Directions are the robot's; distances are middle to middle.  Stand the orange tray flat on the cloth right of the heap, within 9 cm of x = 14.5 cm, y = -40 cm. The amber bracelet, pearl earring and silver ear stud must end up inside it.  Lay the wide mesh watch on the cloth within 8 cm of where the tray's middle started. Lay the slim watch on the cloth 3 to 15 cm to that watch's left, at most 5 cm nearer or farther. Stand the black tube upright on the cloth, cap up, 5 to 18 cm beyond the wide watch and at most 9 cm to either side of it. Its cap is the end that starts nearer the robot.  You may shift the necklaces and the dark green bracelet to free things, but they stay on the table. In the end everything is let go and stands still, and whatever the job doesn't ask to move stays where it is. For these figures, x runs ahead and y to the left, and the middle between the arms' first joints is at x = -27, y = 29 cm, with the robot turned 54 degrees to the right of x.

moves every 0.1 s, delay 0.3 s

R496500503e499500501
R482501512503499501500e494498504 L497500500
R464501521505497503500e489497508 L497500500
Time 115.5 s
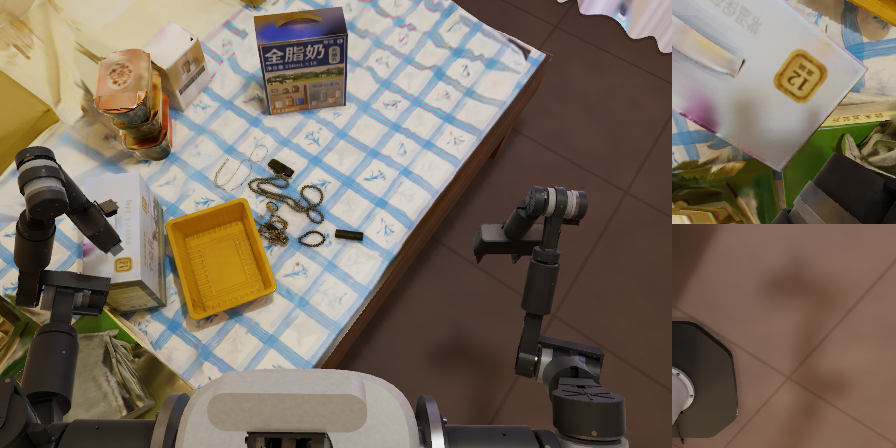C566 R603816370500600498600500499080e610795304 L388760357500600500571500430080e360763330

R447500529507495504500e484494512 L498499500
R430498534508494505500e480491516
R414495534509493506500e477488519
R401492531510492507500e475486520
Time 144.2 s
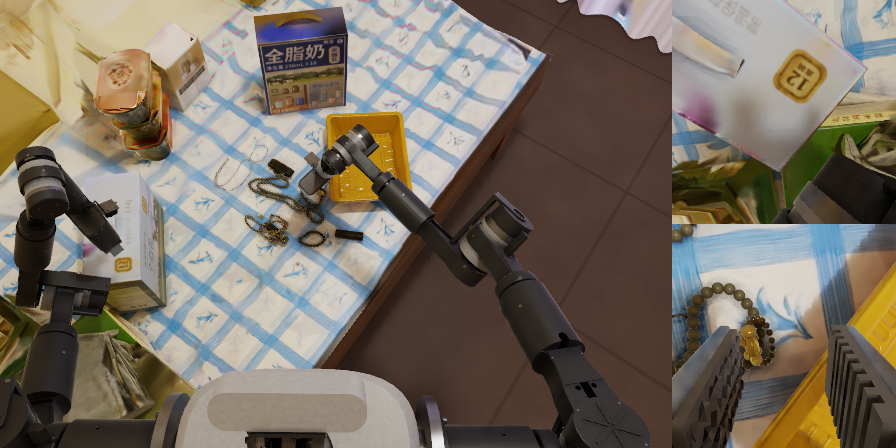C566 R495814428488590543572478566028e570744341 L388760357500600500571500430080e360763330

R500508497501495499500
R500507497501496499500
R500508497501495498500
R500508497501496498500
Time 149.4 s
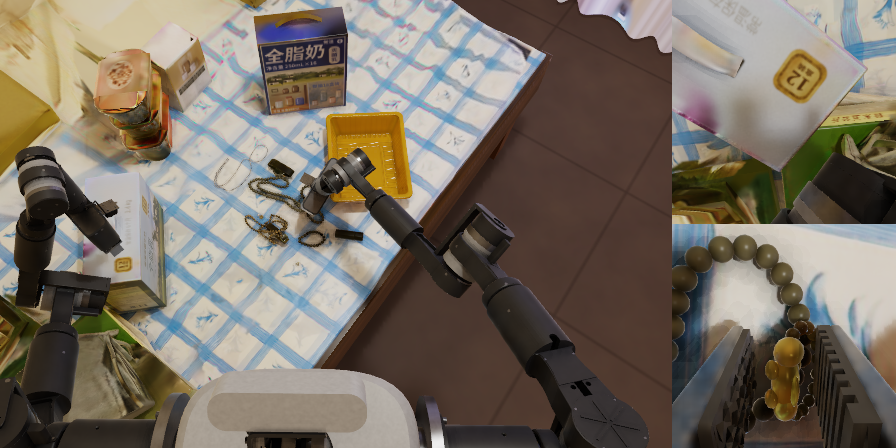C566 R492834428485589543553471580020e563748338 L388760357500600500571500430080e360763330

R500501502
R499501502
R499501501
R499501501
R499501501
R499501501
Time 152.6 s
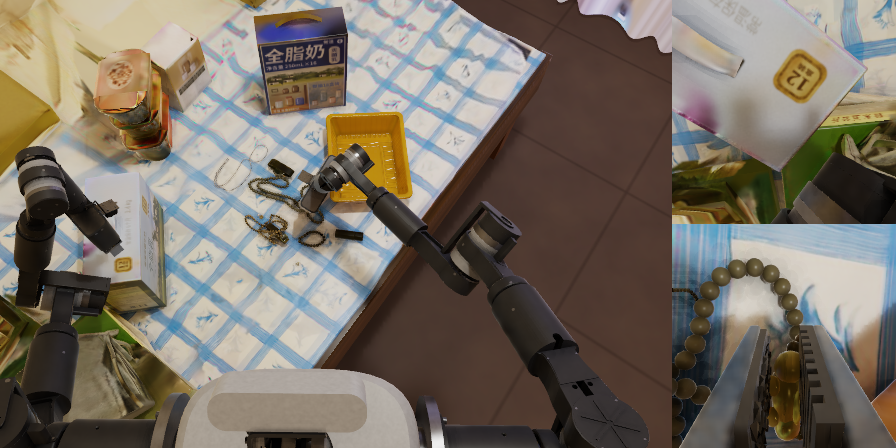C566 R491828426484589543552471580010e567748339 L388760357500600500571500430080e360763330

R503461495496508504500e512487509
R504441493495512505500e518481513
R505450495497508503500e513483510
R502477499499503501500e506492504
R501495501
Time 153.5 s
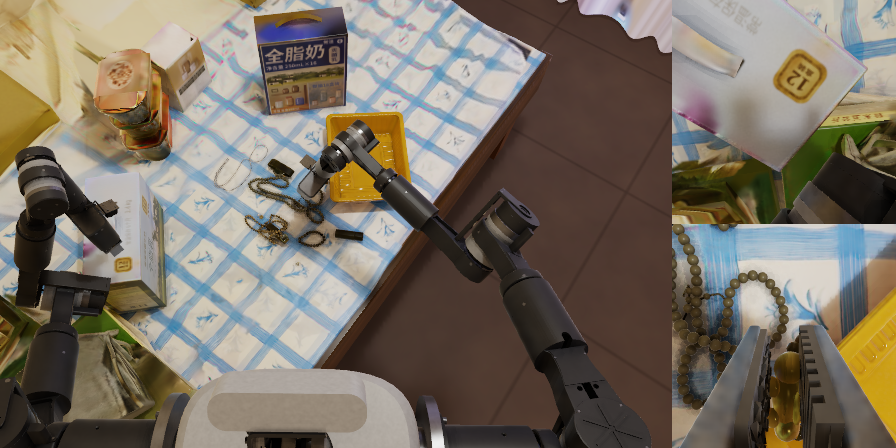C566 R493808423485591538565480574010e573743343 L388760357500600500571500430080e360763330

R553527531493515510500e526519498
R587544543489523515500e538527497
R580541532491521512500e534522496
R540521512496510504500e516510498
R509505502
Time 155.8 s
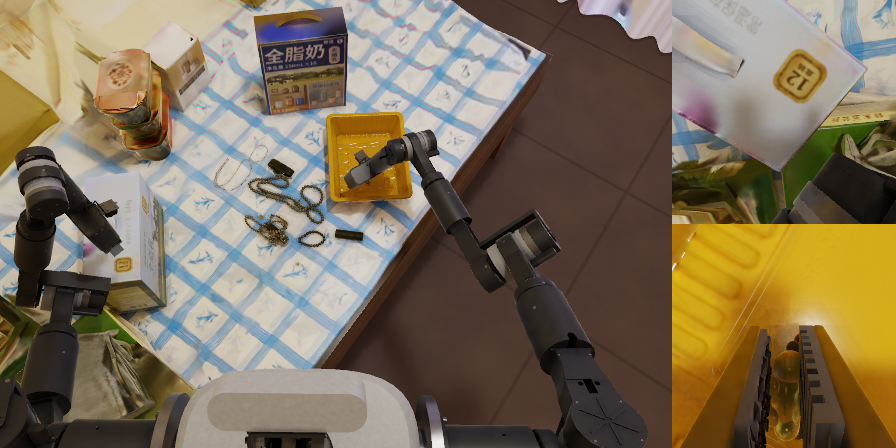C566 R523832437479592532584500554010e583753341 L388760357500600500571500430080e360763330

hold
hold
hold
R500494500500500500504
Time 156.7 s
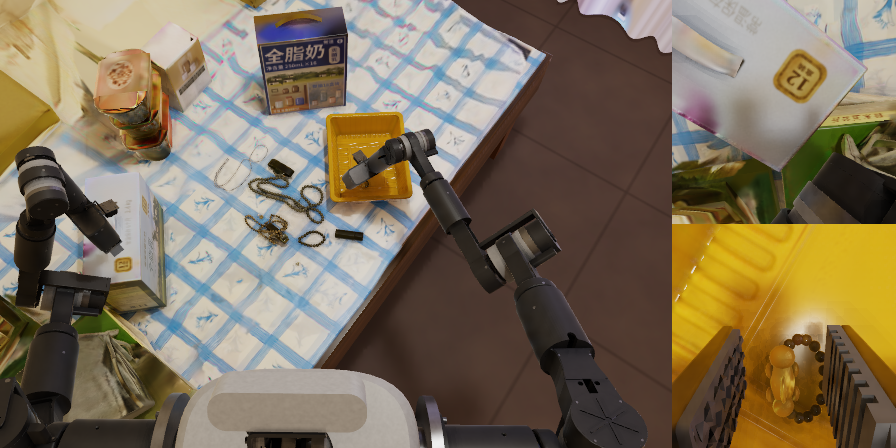C566 R522830436479592532584500554028e583753341 L388760357500600500571500430080e360763330

hold
hold
hold
hold
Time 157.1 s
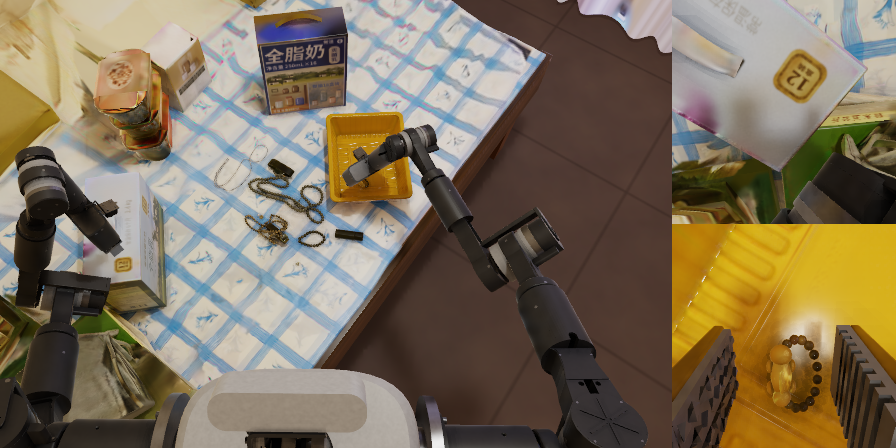C566 R522827437479592532584500554032e583751341 L388760357500600500571500430080e360763330

R484477500501499501500e495492503
R455434497503497502500e485477508
R451426496504497501500e483474509
R473459499503498501500e489485504
R493491500
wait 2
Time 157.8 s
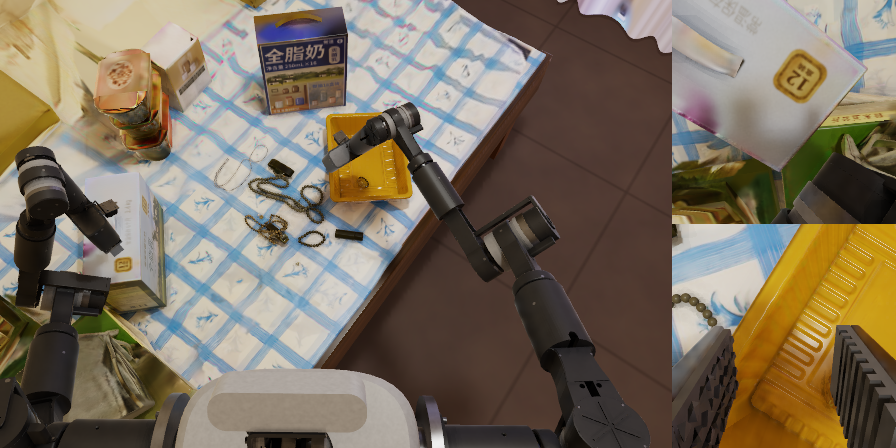C566 R507805436476591535582500557032e580745344 L388760357500600500571500430080e360763330

hold
R489508497501499500500e494504497
R458527488504496502500e478516490
R422545472507493505500e462528479
R397552454508490508500e451534470
R390546443508489510500e449532465
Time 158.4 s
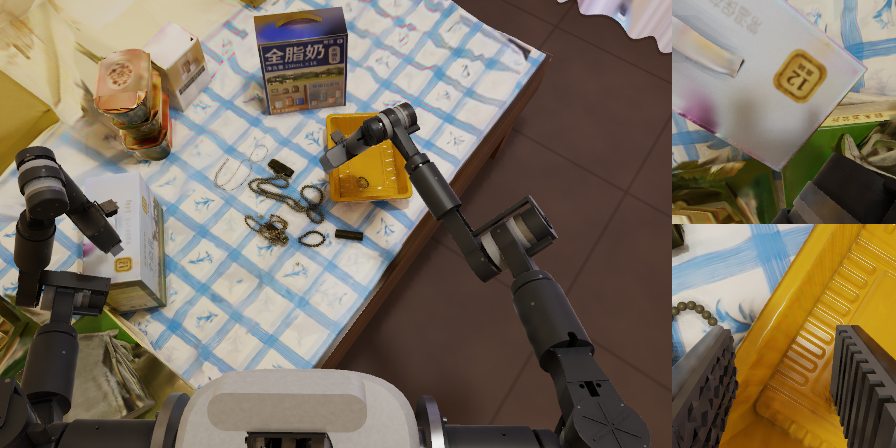C566 R504807436475590537582499557032e576746342 L388760357500600500571500430080e360763330

R403532442507491509500e456524467
R436517457504494506500e471514477
R474507480500497503500e488506490
R494501495
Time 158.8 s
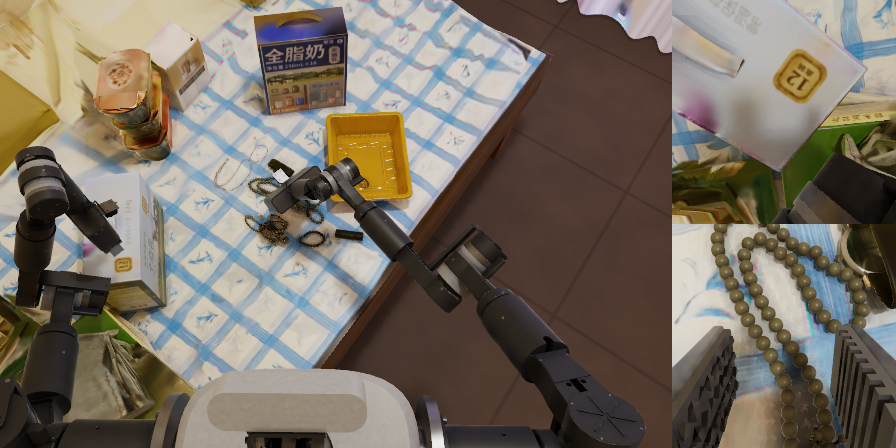C566 R464826419460580545574499567032e559757332 L388760357500600500571500430080e360763330

hold
hold
hold
R501502501500500500495
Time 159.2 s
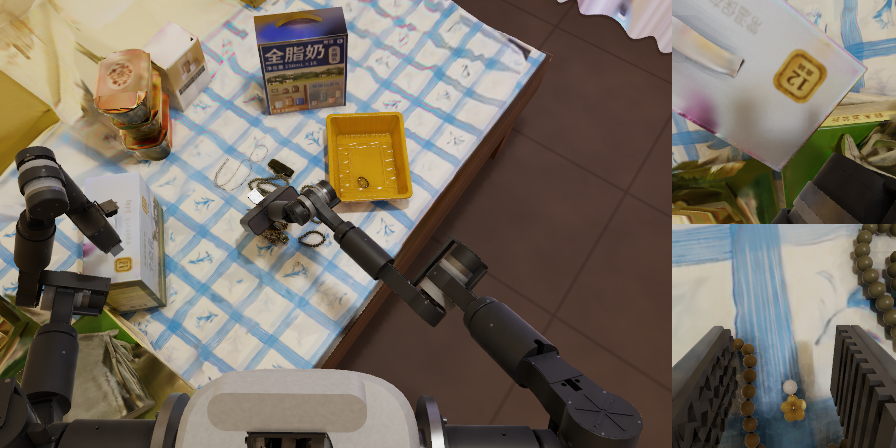C566 R451828411455578544571501570032e552761327 L388760357500600500571500430080e360763330

R502504501500500500495
R501504500500500500495
R500504500500500500495
R500504500500500500495
R500503500500500500495
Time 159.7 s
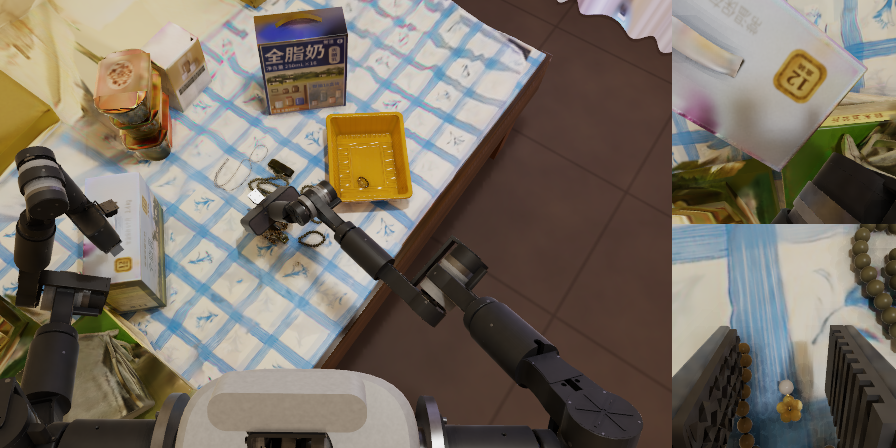C566 R452829411455577544571501570027e552761327 L388760357500600500571500430080e360763330

R500503500500500500495
R500503500500500500495
R500503500
R500502500
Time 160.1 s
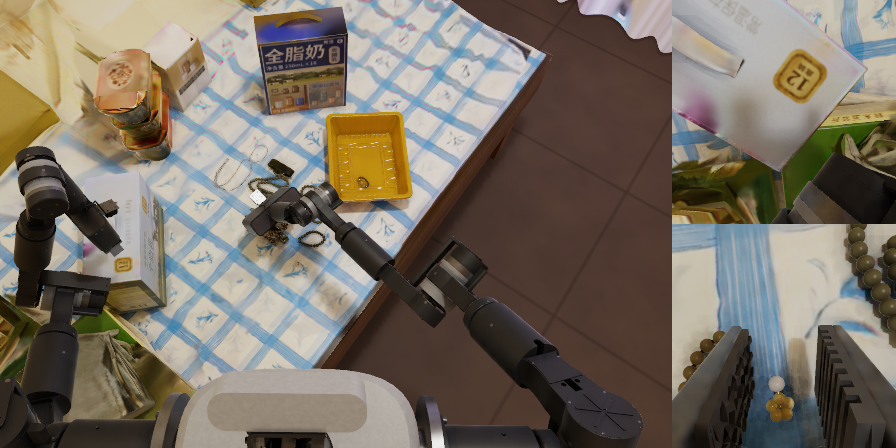C566 R453831412455578545571501570020e552761326 L388760357500600500571500430080e360763330

R500502499
R500502500
R500502500
R500502500
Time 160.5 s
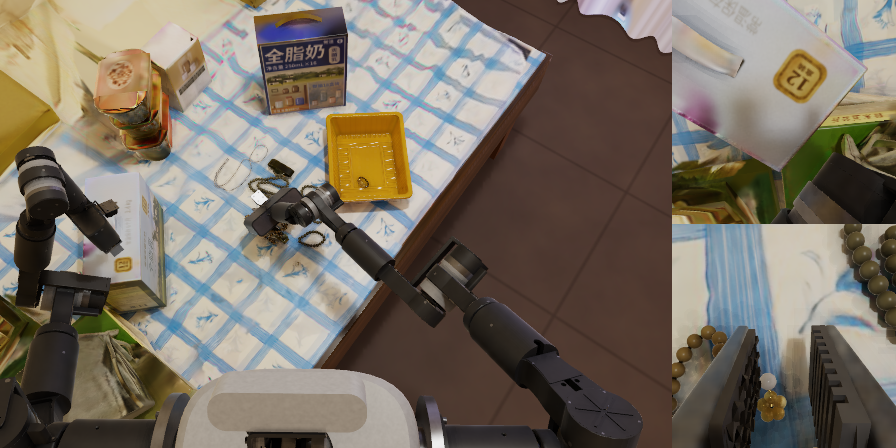C566 R453832412456578545571501570017e552761326 L388760357500600500571500430080e360763330

R499502500
R499503499
R500502499
R500502500
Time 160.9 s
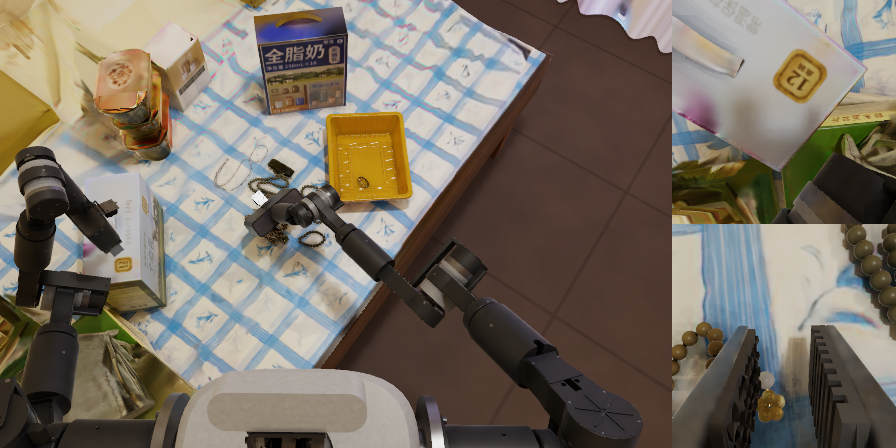C566 R453833412456578545571500570017e552761326 L388760357500600500571500430080e360763330

R500502500e500496503
hold
hold
hold
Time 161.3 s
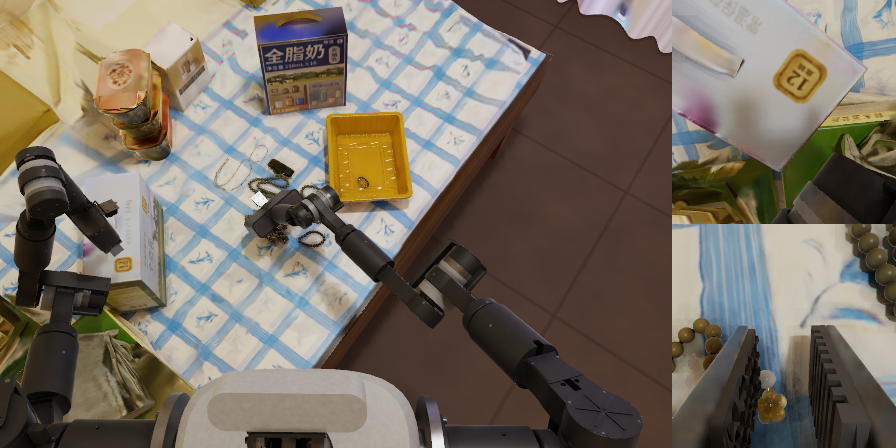C566 R453835412455578544571501570017e552761326 L388760357500600500571500430080e360763330

hold
R499500500
R498500500
R497500500
R497501500
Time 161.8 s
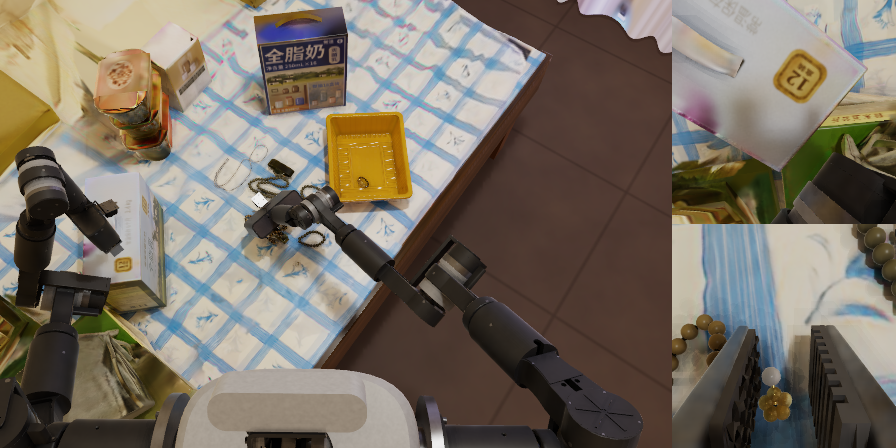C566 R453835412456578544571501570017e552760327 L388760357500600500571500430080e360763330

R497501500
R498500500
R499501500
R500502500
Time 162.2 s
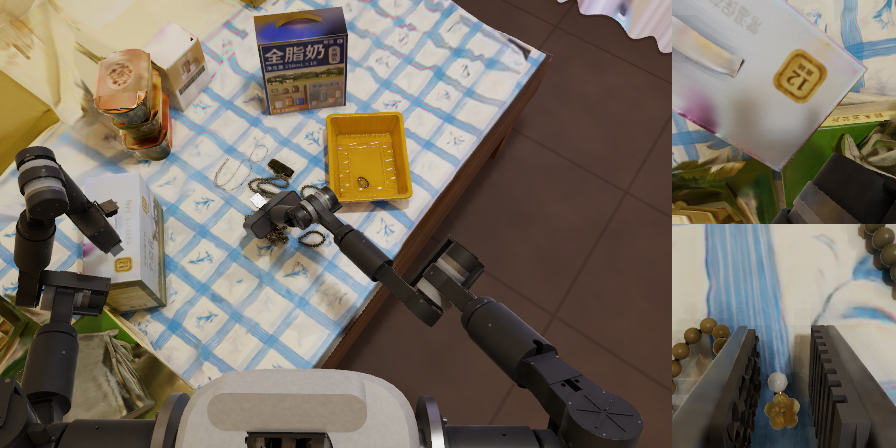C566 R452835412455578544571501570017e551759326 L388760357500600500571500430080e360763330

hold
hold
hold
hold
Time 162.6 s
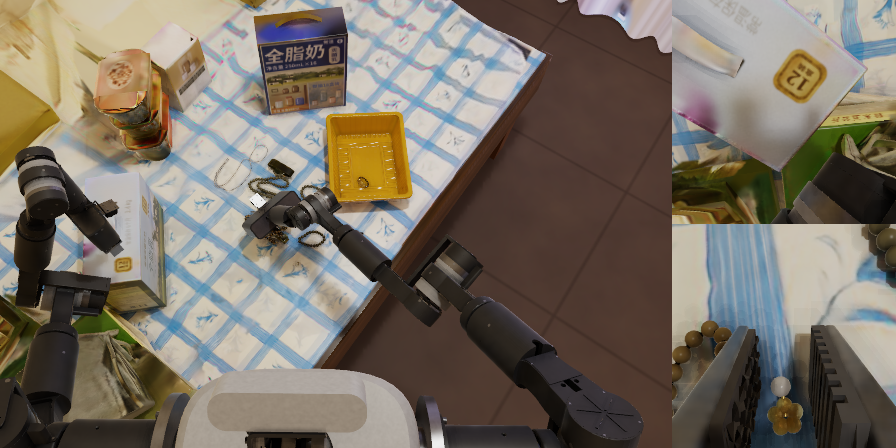C566 R452836412455578544571501570017e550759326 L388760357500600500571500430080e360763330

hold
R500501500
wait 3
R500500500500500500495
R500501500500500500495
R500501500500500500495
R500500500500500500495
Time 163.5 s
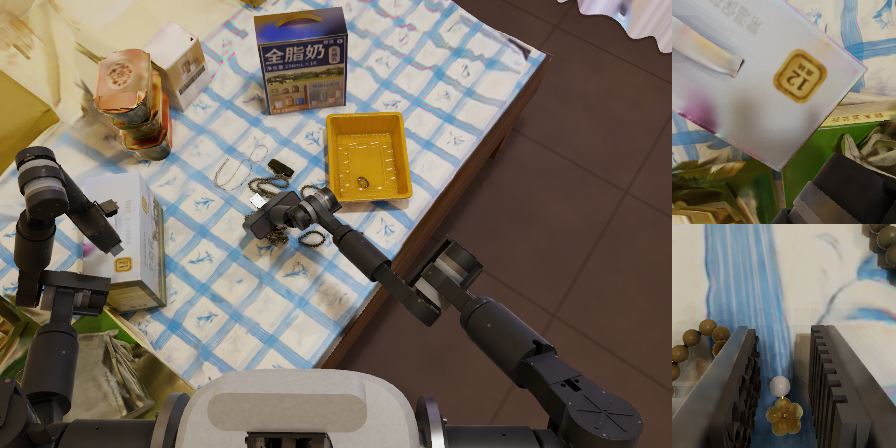C566 R452836412455578544571501570016e550759326 L388760357500600500571500430080e360763330

R500500500500500500495
R500500500500500500495
R500500500500500500495
hold
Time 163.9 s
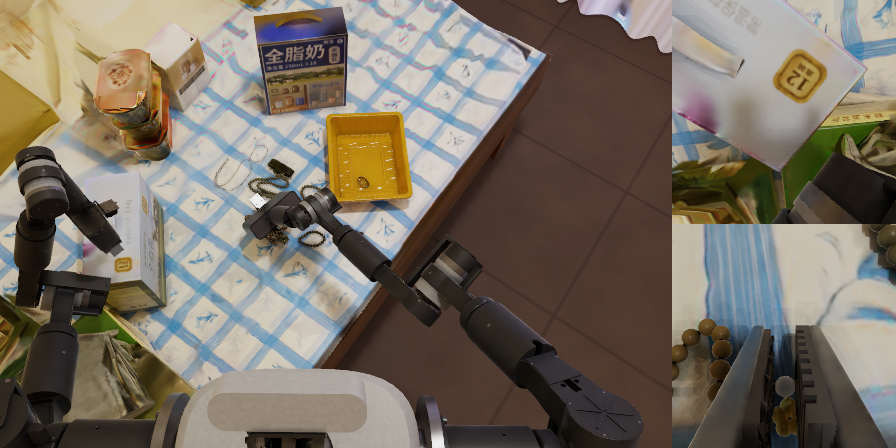C566 R452836412456578544571501570006e550759326 L388760357500600500571500430080e360763330

hold
R500495500500500500508
R500490500
R500488500500500500508
R500488500
R501488501
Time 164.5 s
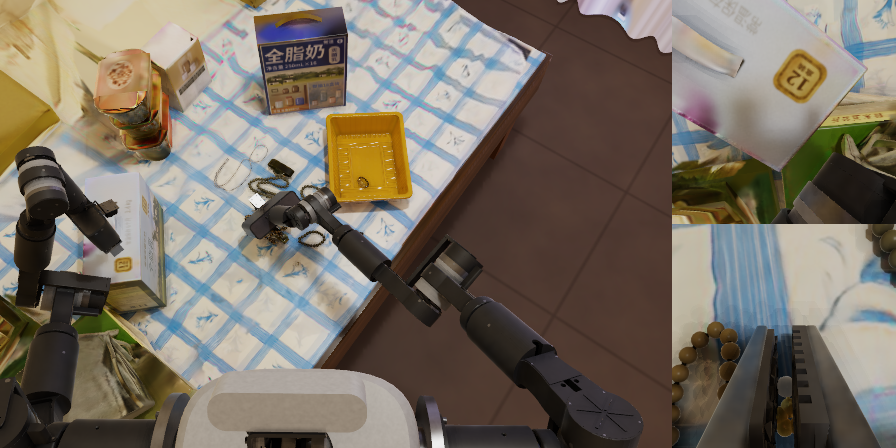C566 R451834411455578544571501570006e550759326 L388760357500600500571500430080e360763330

R501488501
R500493501
hold
hold
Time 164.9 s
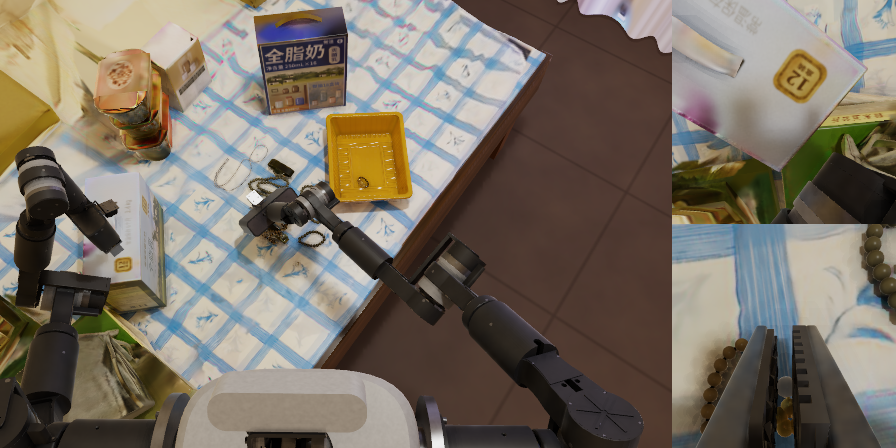C566 R450829411455578544571502570006e552759327 L388760357500600500571500430080e360763330

hold
R508500504499501499500e504499503
R527496512495506497500e512495509
R552490522491513495500e522489517
R571482529489518494500e531484522
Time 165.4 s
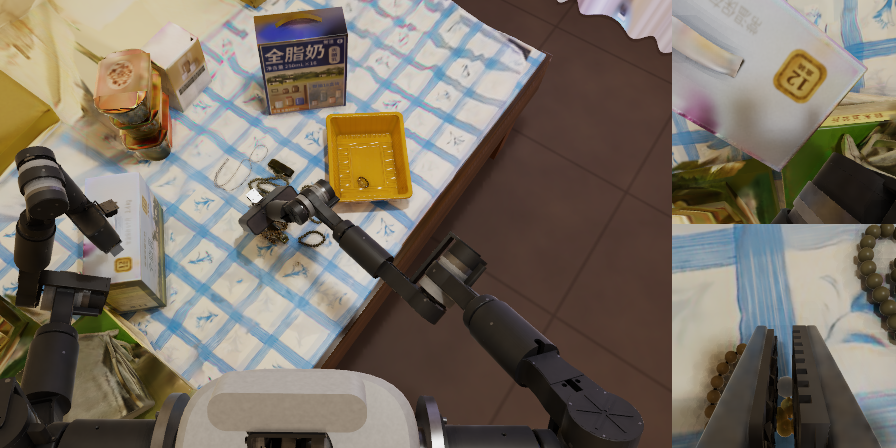C566 R451828411455578544571501570006e553758328 L388760357500600500571500430080e360763330

R582474531489521493500e536480524
R584468527489522493500e537478523
R577465521491520494500e534478520
R563469515493516495500e528481515
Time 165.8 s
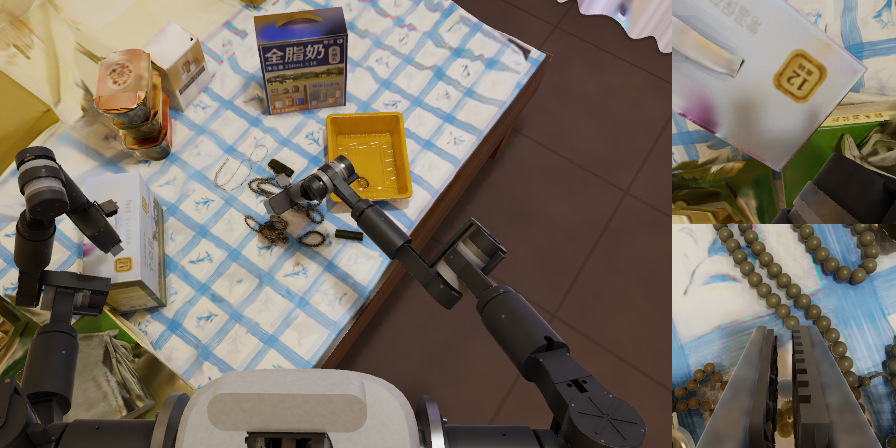C566 R475824419471588539585505552006e562754335 L388760357500600500571500430080e360763330

R539480510497510497500e517487509
R515491505500504499500e507494504
R504498502
hold
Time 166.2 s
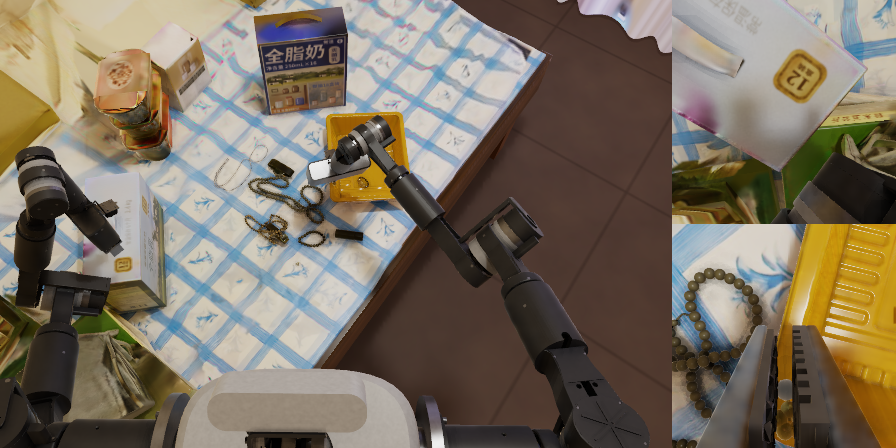C566 R504812425488594532596503527006e574746342 L388760357500600500571500430080e360763330

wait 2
R528521508497505499500e508505500
R582561517493514497500e527516498
R596570514493516496500e533519497
R553537504496509497500e518510498
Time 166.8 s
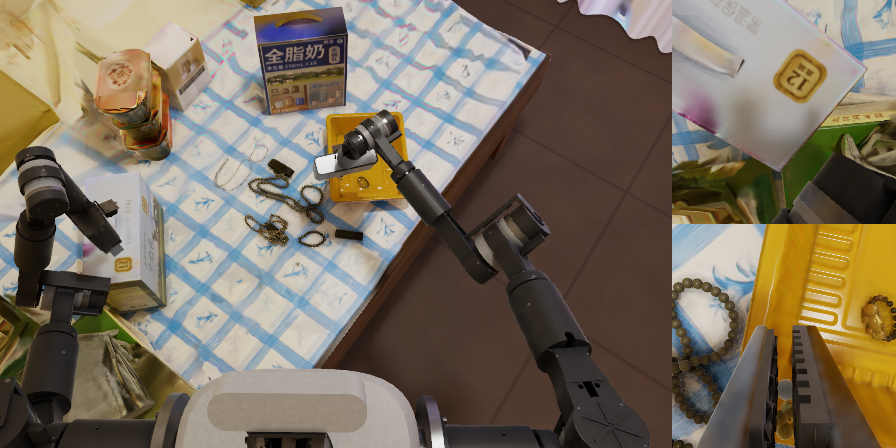C566 R508811427490594532597503524006e578745343 L388760357500600500571500430080e360763330

R514509500
hold
hold
hold
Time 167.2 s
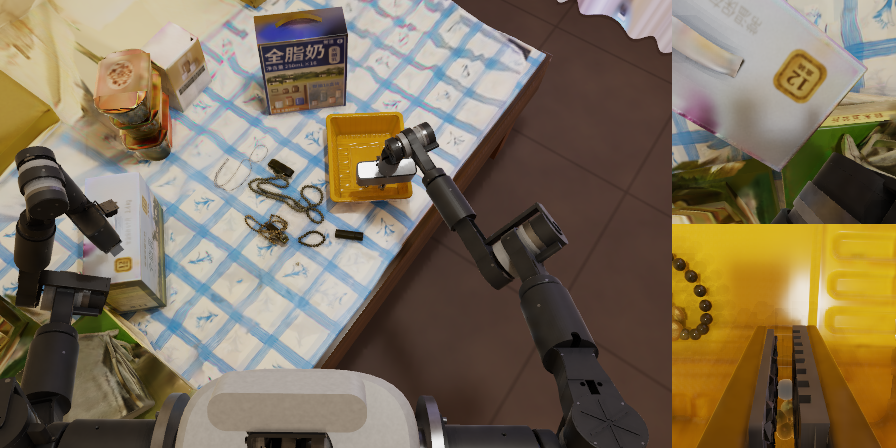C566 R536831431499597526600499508006e586750342 L388760357500600500571500430080e360763330

hold
R500503500
R500506500
R500504499
R500504499
R500505500
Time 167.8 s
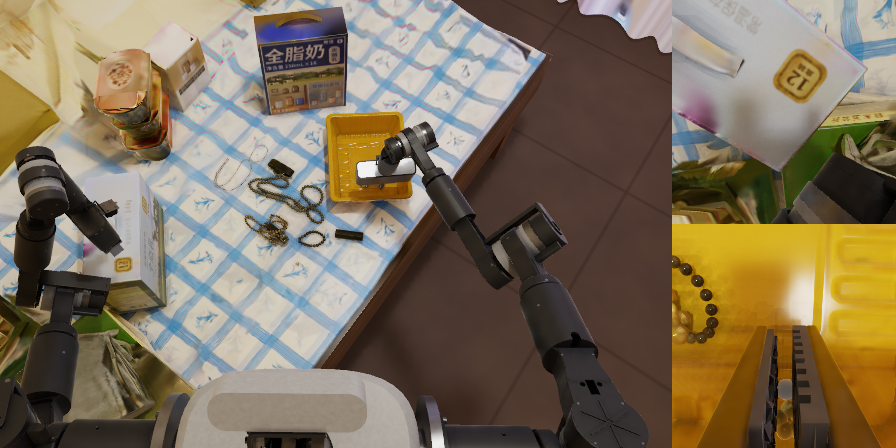C566 R536831431498597526600500508006e585750342 L388760357500600500571500430080e360763330

R500505500
R500502500500500500514
R500500500500500500512
hold
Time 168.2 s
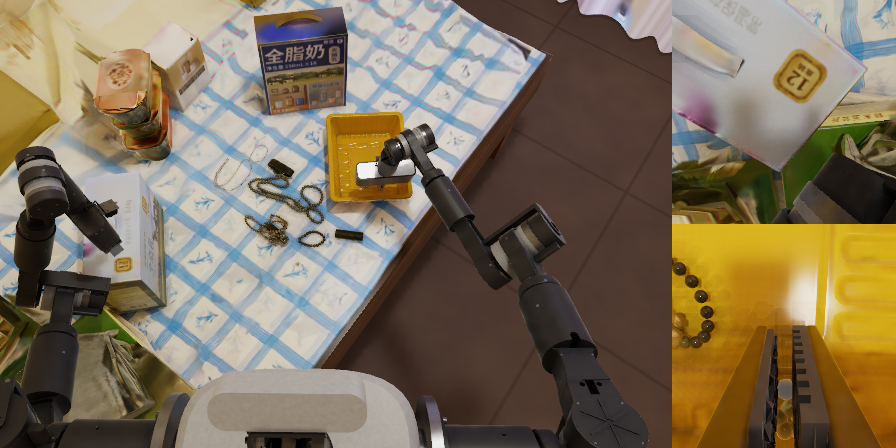C566 R535833431498597526600500508006e585750342 L388760357500600500571500430080e360763330

hold
hold
hold
R500496500500500500507
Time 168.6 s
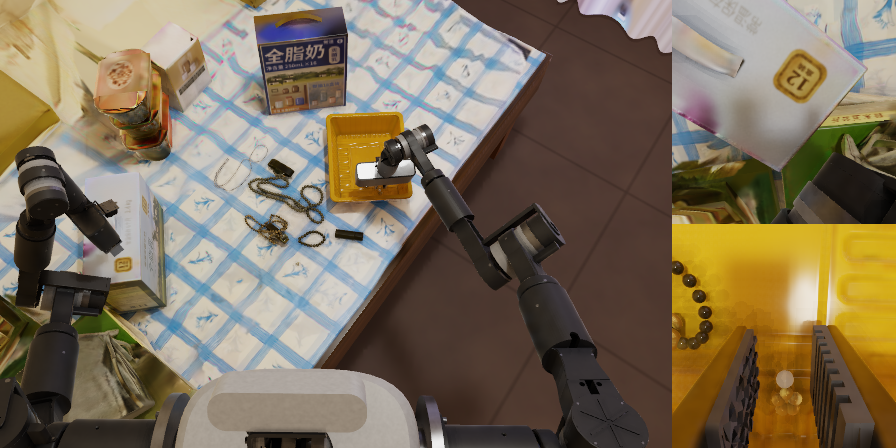C566 R535833431498597526600500508018e585751342 L388760357500600500571500430080e360763330

R500491500500500500507
R500489500500500500510
R500490500500500500507
R501494501
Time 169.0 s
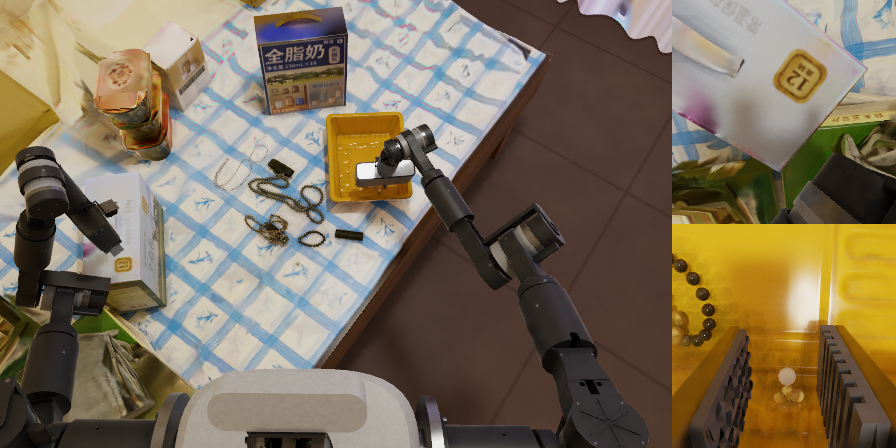C566 R535833431498597526600500508024e585750342 L388760357500600500571500430080e360763330

R501498501
hold
hold
hold
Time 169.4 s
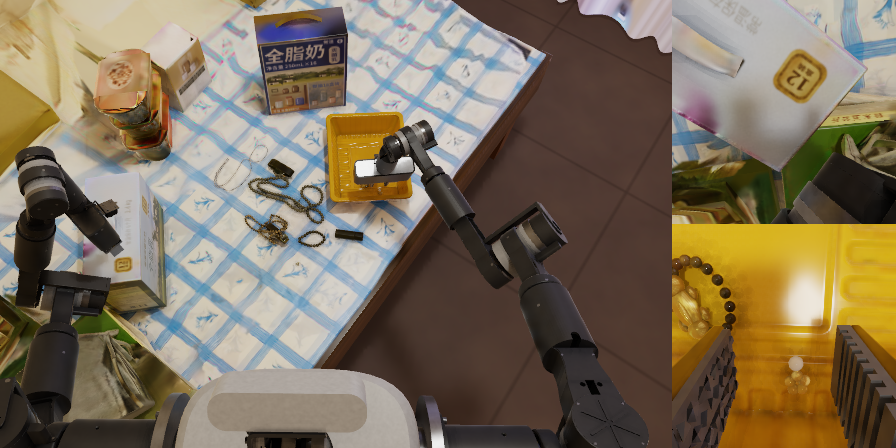C566 R534829431498597526600500508032e585750342 L388760357500600500571500430080e360763330

R492486496500498500500e500496502
R476455486498493499500e499487505
R467434478497489498500e496479508
R474444482499490499500e497482507
R488474493500495500500e499492503
R498495500
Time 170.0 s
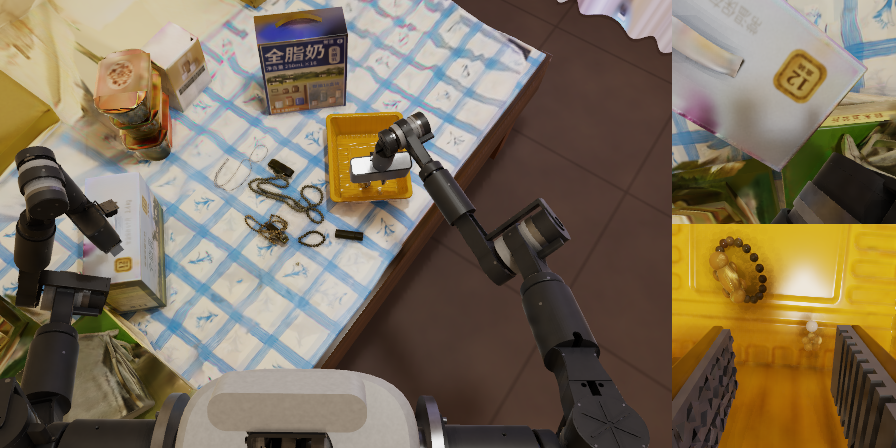C566 R530818426498597522599499514032e586747343 L388760357500600500571500430080e360763330

hold
hold
hold
R486510487499494498500e492505497
